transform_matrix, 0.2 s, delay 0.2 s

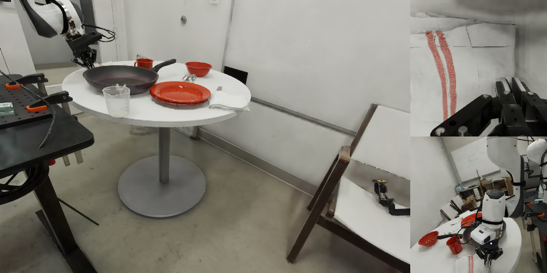R 481 332 20, 35 3 -94, -93 -7 -35, 9. Camera 15 -763 336, 69 50 -52, 64 -76 11
matrix: 0.081 -0.934 0.347 0.481 -0.997 -0.075 0.030 0.332 -0.002 -0.348 -0.937 0.020; gripper: 0.009

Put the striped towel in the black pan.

matrix: 0.080 -0.937 0.340 0.474 -0.997 -0.074 0.029 0.329 -0.001 -0.341 -0.940 0.052; gripper: 0.000
